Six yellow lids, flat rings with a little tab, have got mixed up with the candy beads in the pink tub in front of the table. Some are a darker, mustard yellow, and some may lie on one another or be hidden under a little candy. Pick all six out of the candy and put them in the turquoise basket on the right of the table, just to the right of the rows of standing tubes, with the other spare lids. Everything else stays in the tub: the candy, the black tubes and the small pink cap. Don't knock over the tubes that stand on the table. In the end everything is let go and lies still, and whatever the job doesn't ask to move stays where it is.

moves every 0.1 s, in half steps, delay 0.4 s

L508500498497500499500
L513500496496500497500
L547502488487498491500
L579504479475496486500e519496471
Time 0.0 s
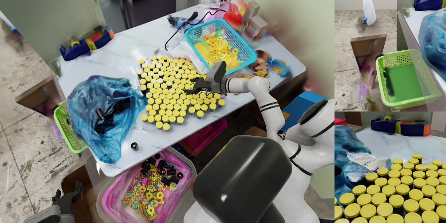C563 R527685380432560542552499585064e596646295 L410686268463560571589501545065e490646193

L617506471466496481500e516494470
L634508454456496479500
L644518453453496476480
L648524461455496476480
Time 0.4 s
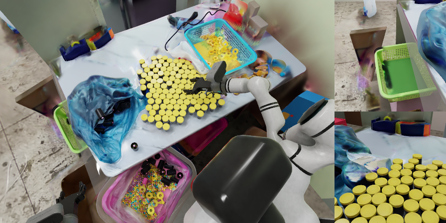C563 R527685380432560542552499585064e596646295 L423686266468571562588499547065e492646193

L649536462455494473487e489506537
L649544462455494473500e492504538
L632546460458498478500
L629548468463496478500
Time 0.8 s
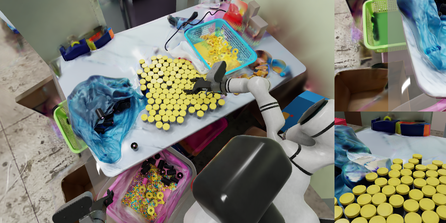C563 R527685380432560542552499585064e596646295 L449690257479590538586499551047e494646194

L596546477471496483500e490500516
L561542483481500489500e487498504
L525528492491500495500
L510514497
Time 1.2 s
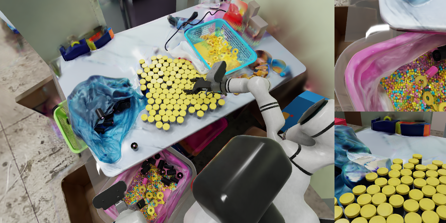C563 R527685380432560542552499585064e596646295 L481701249497600506583499556045e494647201

L500506500
Le482498495
Le482498495
hold
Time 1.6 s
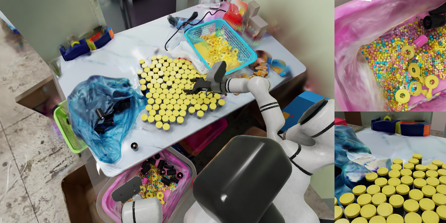C563 R527685380432560542552499585064e596646295 L486705248500600500583500556045e493647202

hold
hold
hold
L501504497500508500500
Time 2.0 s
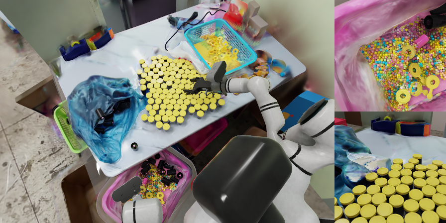C563 R527685380432560542552499585064e596646295 L486706248500600500583500556045e491647202

L499508494501516502500
L494520483502540504500
L489532477504560503500e424474441
L485538470504570504500e409462433
L478540464504576507500
L481538465503572505500
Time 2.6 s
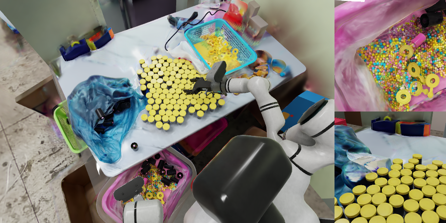C563 R527685380432560542552499585064e596646295 L486708247499600501591500542045e487645198

L481538467503566505500
L487526478502544504500
L492514484501524502500
L497504495501510502500
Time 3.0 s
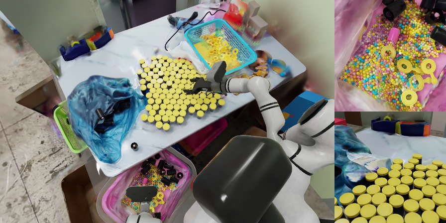C563 R527685380432560542552499585064e596646295 L484715242498600506599502490045e475639187

L498502496
hold
hold
hold
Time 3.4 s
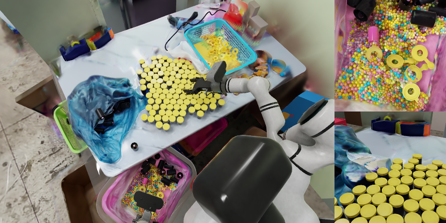C563 R527685380432560542552499585064e596646295 L482719239498600508595504468045e470635182

L499508503499496498500
L501514506499490498500
L505534520501480497500
L508552530502474499500
L509560531502472499500
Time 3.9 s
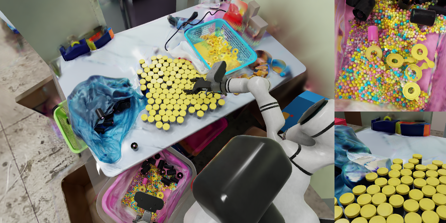C563 R527685380432560542552499585064e596646295 L482720239498600507595504469045e471636183

L510562533501474497500
L507558523501482497500e508514530
L504554518502492499500e497506526
L500536509
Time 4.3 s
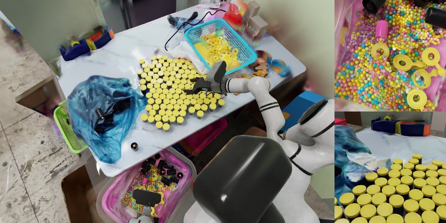C563 R527685380432560542552499585064e596646295 L483729243497600507599504485045e475639186

L501520506
L501510506
L499506503e480494510
L499502503500500500477e476492510
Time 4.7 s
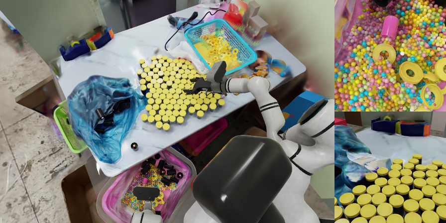C563 R527685380432560542552499585064e596646295 L484740245498600506600503494045e477641191

L494500501500502500477
L498496501500500500485
L500492500500500500490
L500490500500500500490
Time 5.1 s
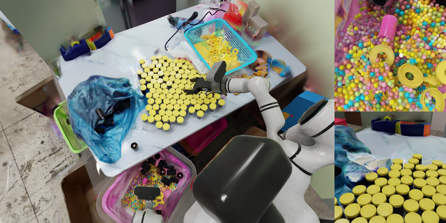C563 R527685380432560542552499585064e596646295 L484742246498600507600502494037e476641192

L499492498500500500490e481492503
L499494498e482492504
L497496504
hold
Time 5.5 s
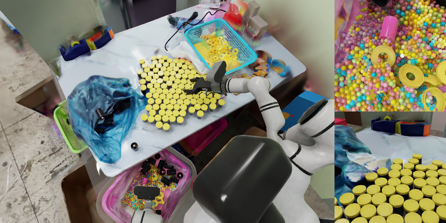C563 R527685380432560542552499585064e596646295 L484740246498600507600502493033e474641193

hold
R498500496498500501500 L500486500
R496500491496500500500 L502472499
R487500469484498499500 L499434498
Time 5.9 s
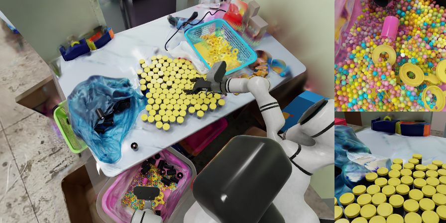C563 R527685380432560542552499585064e596646295 L484740246498600506600503493033e472640193

R479500448473498500500e525490519 L498404496
R466498423460496500500e528486533 L495388512504508498490
R468500409452494497500 L495386521505516497490
R462496400447492497500 L495386558513528494490
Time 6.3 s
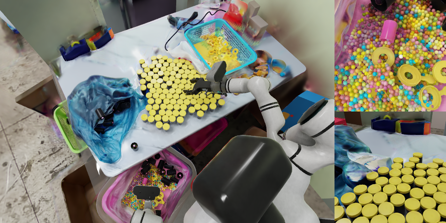C563 R527685377432562539553505585064e597645297 L484733246498600507600502494033e470638192

R457494394443494501500 L496386587517540489490
R457490394442494500500 L495392616522548487490
R458486396442494500500e481488543 L496400627524550486490
R456480397443494501462e481488538 L497432635524548486490e467464574
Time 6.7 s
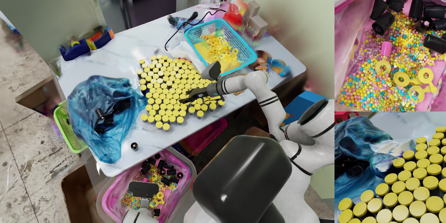C563 R519685359431571514551534579064e598644303 L484710252503599511599499483033e461633196

R459482395440494501462 L499460634524550486490e486476576
R458480396446494500474 L505482632523548484490
R456478397453494501492 L506490635525546483490
R463480411468496502500 L507494615520538486490
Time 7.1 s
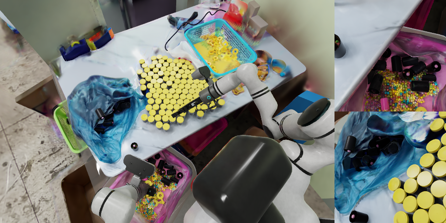C563 R511683337431570481549565558053e593642310 L483691277519595524586496449033e452625209

R472482429479498502500 L507492597516530488490
R483488457489498501500e510500497 L508492561509520491490
R491494478e519496506 L510494533504508496490
L508496512
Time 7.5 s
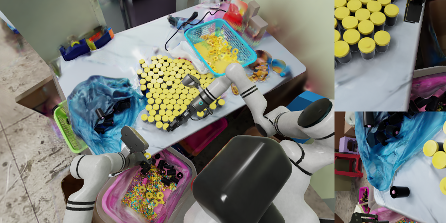C563 R503679318432560458548580536027e589642311 L482690302537588529563499423033e452621224

L502498504
hold
hold
R495504503
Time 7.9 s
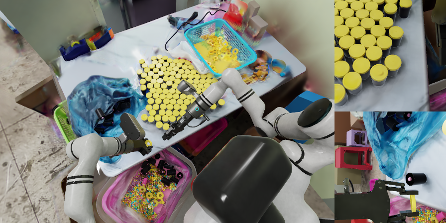C563 R500677312432557454547582532027e588643310 L483689310542586529556500417033e454618233

R485508505
R465518506
R447526506e475492521
R439530499e472492520
R444532499
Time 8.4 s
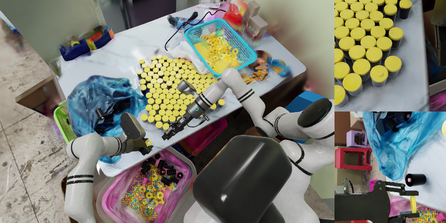C563 R500678312432557454548582532027e587643311 L484689310543586529556500417033e454618234

R451532486
R456530475
R472520478
R483510488e503496510
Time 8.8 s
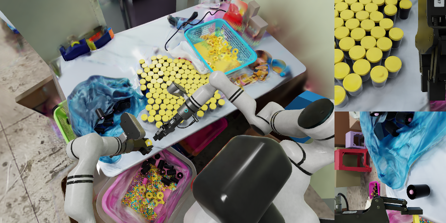C563 R489684313432557455548582532027e583642313 L484689310543586529556500417033e454618234

R493504495500500500474e513492518
R499500503500502500474
R500500504500502500485
R502504504500500500495
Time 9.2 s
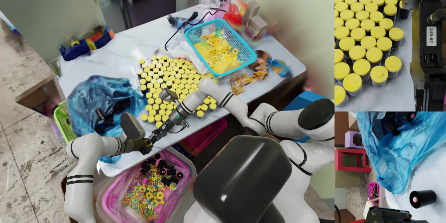C563 R483689309432557454547582532027e579642313 L484689310543586529556500417033e454618234

R502504504500500500495
R502504504501500497495
R502504504
R502504504
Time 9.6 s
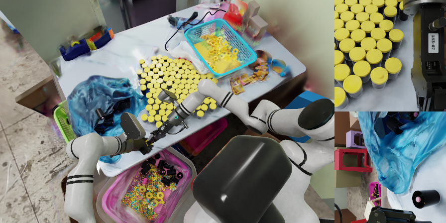C563 R482688309432557454547582532006e580641315 L484689310543585529556500417033e454618234

R502502504
R504502503
R504502503
R501502502
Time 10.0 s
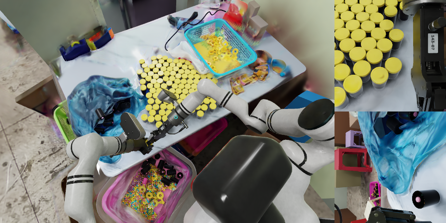C563 R482688309432557454547582532006e580641315 L484689310543585529556500417033e454618234

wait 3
L496494497498500501514
L493488495500500500513
R507496510 L488478493500502500510
R511480513 L490468494
R536468545e531480536 L495470485500502500500
R556456568503498501496e541468551 L498476474497502504500
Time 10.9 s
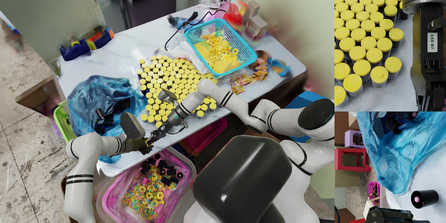C563 R483690310433559455549581533005e580640316 L482688309542586528556500417043e453618233

R578452600511496495496 L504502440493506512500
R590448610516492492496 L506524412488512521500
R592444620528486489496 L508552385483516529473
R594446619534482483496 L507566378482516531473
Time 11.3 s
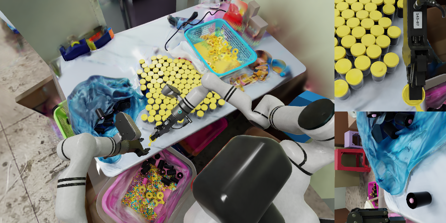C563 R490684318433559455548581533005e584636322 L480683305541587527555500416045e451616230

R592452620541478480496 L509576373482516531482
R592460620547476477496 L508578376482516531500
R592474620550474475496 L510578379480518532500
R595486620551474473496 L514578384481518529500e534548479
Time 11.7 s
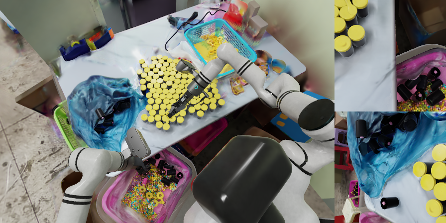C563 R509675341443572461551569551005e591624334 L480693283524596513547500412021e449618223

R597494620551474473496 L516568414486514525500e539548488
R594496619551474473496 L517560436487510520500
R593496617551476473496 L515538472494508510500
R591496618552474474496 L513520489495504503500
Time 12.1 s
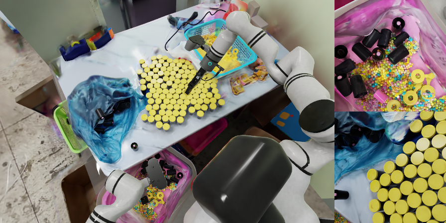C563 R529671366463591481549536579005e594609343 L479709258499600497536498407018e452624217

R596500618549474473496 L510508502
R597500615549476473496e539506485 L513502503
R594500614548476474496e544514481 L510500502
R593502612546476475496 L509500500
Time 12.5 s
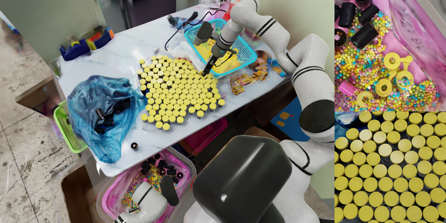C563 R548670391482598512535494594005e599602345 L480717249488599491532495405018e457630216

R592512611539480479496 L509500500
R591520609534484483496 L509500500
R575534588523490489496 L507500501
R557548566514492493496 L507500501
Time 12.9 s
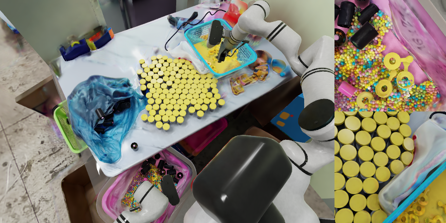C563 R568669416496590544513457589005e606603342 L480718250488599491532495405018e457630217

R525542537508496498496 L504500500
R503530516
R489516505
R490508498
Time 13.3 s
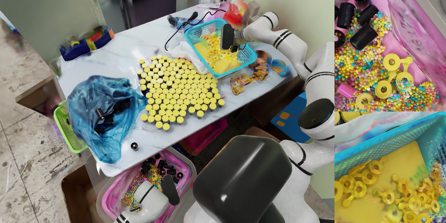C563 R586674436500580561499439580005e610606340 L481718250489599491532495405018e457630217

R487504497
R489504496
R489504496
R489504496
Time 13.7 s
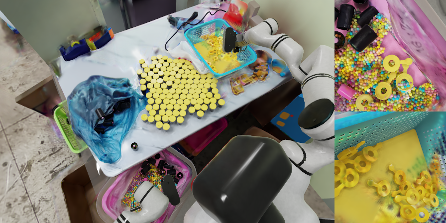C563 R588678439500579562500438579005e608608339 L481718250489599491532495405018e457630217

R492502497
R495502498
hold
hold
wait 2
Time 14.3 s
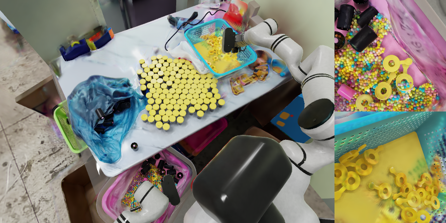C563 R587678438500579562500438579005e608608339 L481718250489599491532495405018e458630217

R498506501 L505508502499500503500
R499512503 L511518504
R500534504 L520540508497502508500
R500550504 L528558511496500511500
R498562501 L538566515495502509500
R496562502 L536568514495502509500
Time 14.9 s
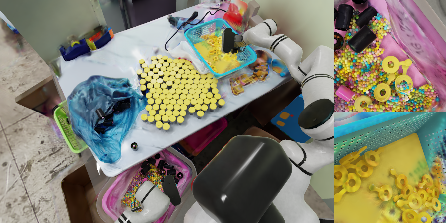C563 R586680439499579562500438579005e606609339 L483721250487599490532494405018e461633219

R498554501 L521562507496502506500
R496546500 L511554504
R497526499 L497536499
R496510497 L497520499
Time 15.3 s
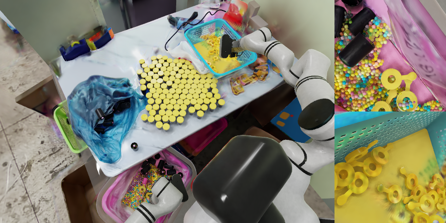C563 R586692439500579562499438579005e602613340 L489734251481597486532493406018e470637224

R498500501500500500522 L496514500
R501498502500498500522 L495512498
R501480502500500500518 L497508499501500502492
R504460500 L497506499501500502492
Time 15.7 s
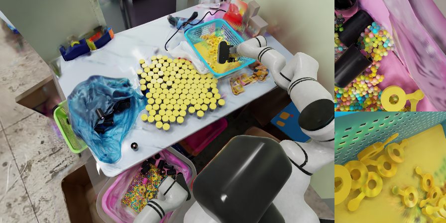C563 R586696439499579561500439579005e598615340 L489740251480597486532493406018e474639226

R506438504 L498504496498500501485
R512432501 L496502496498500501489
R510442502 L496494500
R510458502 L499490503
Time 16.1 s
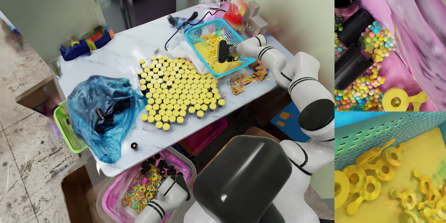C563 R584692439498579561500439579026e600613340 L489742251480597487532494405011e475639226

R508480498 L499488503
R504492500 L501486502
R504500500 L498492501
R504500500 L498498501
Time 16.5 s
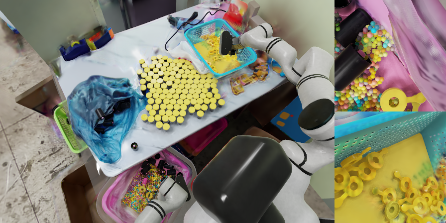C563 R585682439499579561499439579026e605609340 L489741251480597486531493405002e475639226

hold
hold
hold
hold
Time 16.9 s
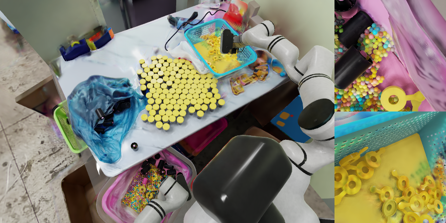C563 R585681439499579561499439579026e606609340 L489740251480597486531493405002e475639226

R499496494 L493498499
R495490489 L487498497
R474480461491504504500 L479494497
R459472435484506508500 L474488497
R435468405475510512500 L479462499
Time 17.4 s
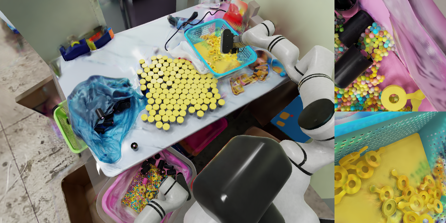C563 R586680439499579561500439579026e607608340 L489740251480597486532493405002e474639226

R426472382468516516500 L484438499
R414484371459520520500 L491412504501498497499
R409492369452522524500 L492394506503498496499
R405496366447524528500 L495388531512494483499
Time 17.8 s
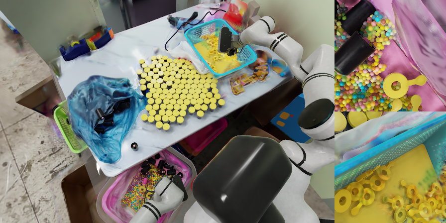C563 R578676426498585552508448585026e608606340 L485736251480597486532493405002e470637225

R402498365445524529500 L497388553518490469499
R408502363445524529500 L492388584526486458499
R405500362445524529500 L497392602529484450499
R407502361445524529500e473548486 L498416614532482447499
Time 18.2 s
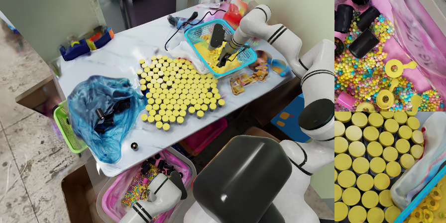C563 R558674396486597518533488593026e604605342 L486713256491599491534495406002e460630222

R405502362445524529500e478562478 L501438615532482447499
R408508358445524529500 L503468615529480446499
R410510359445526529500 L506488615530480443499
R410512359447524528500 L507498601524482450499
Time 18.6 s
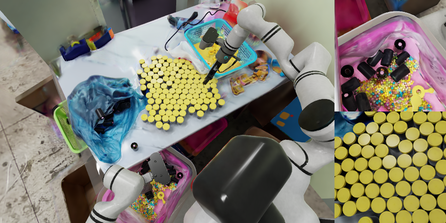C563 R541673372468594489548526584026e600610341 L486695275522597510541500409002e453625218

R409514360451522527500 L510496589522486458499
R408512363461518521500 L511494559514492475499
R411512365469514518500 L511496530506496486499
R426510387479508512500 L506498513504500494499
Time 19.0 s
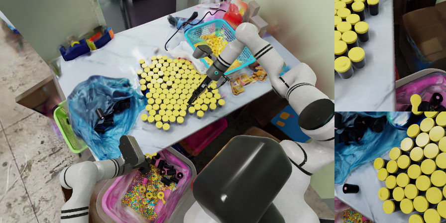C563 R523675344446576464552563557026e597624332 L485691297553578533553501415002e454626219

R442510410486506507500
R463504447496502504500
R481504471
R492502493
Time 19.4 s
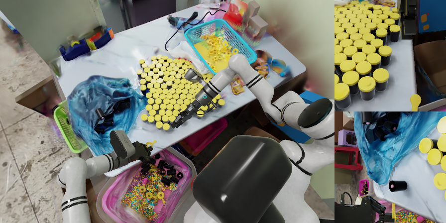C563 R505677317433559455549581534026e595638318 L487690305561568541556500417002e456627223

R497502495
hold
hold
hold
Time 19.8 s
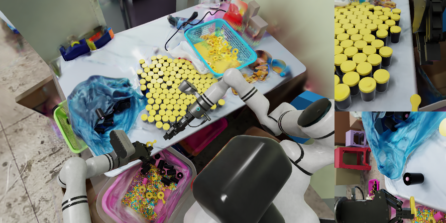C563 R502678312432558454548582533026e593641313 L487690305561568541556500417002e457627224

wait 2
R492502502
R483506506
R461516508
R444524508498500501500
R437526498
R438528492
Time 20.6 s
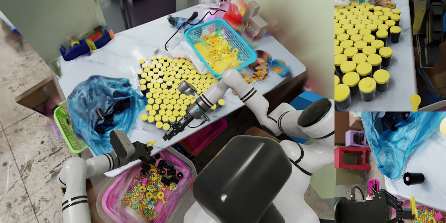C563 R499679312432558455548582533026e590641313 L487690305561568541556500417002e457627224

R449530483e472496507
R457530476e482498504
R472520485
R482510491
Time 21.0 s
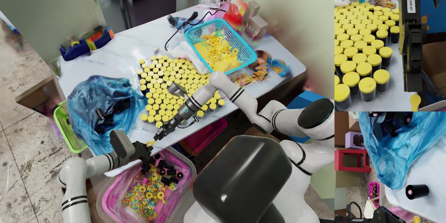C563 R489684313432557454548582532026e584641315 L487690305561568541556500417002e457627224

R493502495500500500474
R496500497500500500474
R497500499500500500485e510492515
R498500501500500500495e511490517
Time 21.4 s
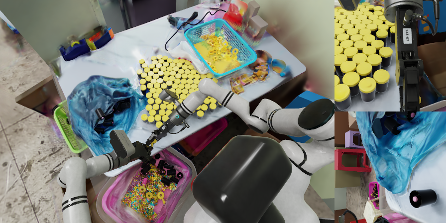C563 R483689309432557454548582532026e581641315 L487690305560568541556500417002e457627224

R499496503500500500495 L496492497500500500514
R498496501500500500495 L493488495500500500513
R507494510 L485482487500500500510
R516488519 L475478486
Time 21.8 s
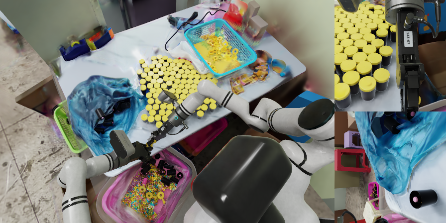C563 R483689309432557454548582532006e581640316 L487690305561568541556500417003e456627223

R542474553502498499496 L471484472495500507500
R560460582505498497496 L475492459488502512500
R583454615514496493496 L473520426478506528500
R596452627522490489496 L468542404471510541500
